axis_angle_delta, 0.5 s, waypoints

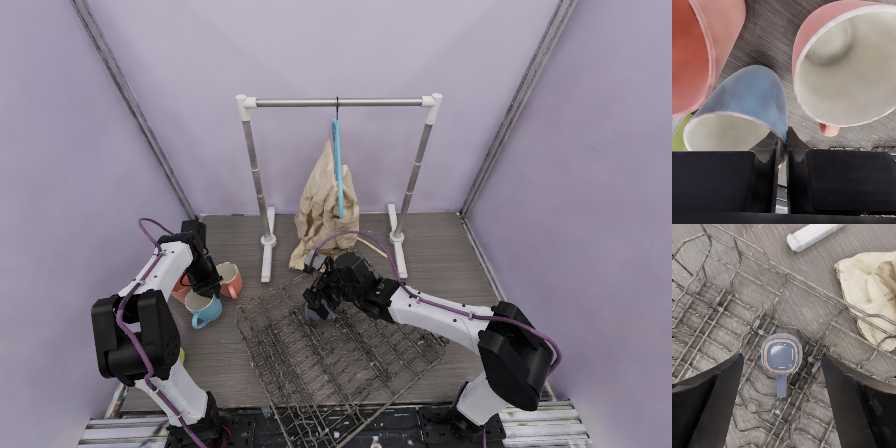R 296 46 151, 42 73 -54, 87 -48 3, 78. L 330 357 102, 16 10 -98, 51 -86 -1, 6. Camera -90 10 851, 68 -3 -73, -4 -100 0

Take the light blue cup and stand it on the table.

right position: -0.7 -1.2 -2.9; rotation: -0.84 0.52 -0.17 6.2
left position: -1.5 0.2 -0.4; rotation: 0.25 0.97 0.07 2.6; gripper: 0.0
